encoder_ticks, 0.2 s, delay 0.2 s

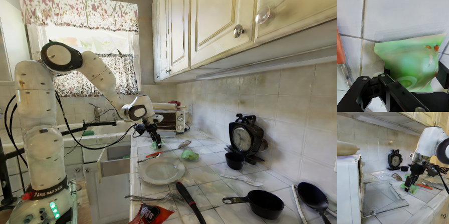R joints 14 1 -11 -141 -8 157 17, 545 28 11, 25 -4 -97, 12 99 -1, 66. Camera 130 -728 368, 55 82 -15, 83 -56 -2
2206,2065,1923,447,1959,3838,2247,66

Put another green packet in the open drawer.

2227,1923,1989,445,1937,3661,2382,26
